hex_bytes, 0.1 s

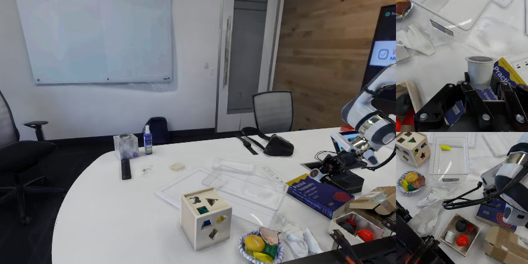R 536 505 844, -63 77 10, 4 -9 99, 39. Camera 661, 1 35 94, 100 -3 0

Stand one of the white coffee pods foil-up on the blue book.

7F88A18547CA8CF84AFFD
